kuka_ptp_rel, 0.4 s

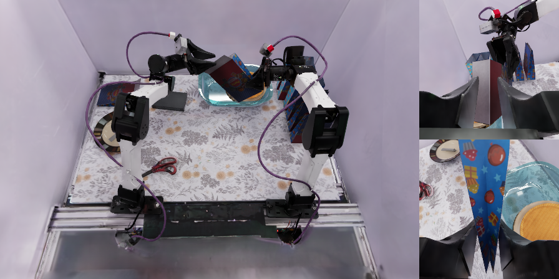R joints 4 112 97 -28 -66 -29, 454 -125 240, 24 93 -29, 94 -30 -17, 29. L joints -14 122 92 76 66 -29, 460 24 345, 7 -96 28, -97 -13 -22, 31. Camera -220 27 942, 49 0 -87, 2 -100 1

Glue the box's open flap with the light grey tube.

R: PTP_REL {A1 2.05, A2 0.55, A3 3.21, A4 -8.47, A5 2.23, A6 -6.63}
R: GRIP(0.0)
L: PTP_REL {A1 5.49, A2 -7.63, A3 -9.82, A4 -10.33, A5 3.33, A6 8.76}
L: GRIP(38.6)
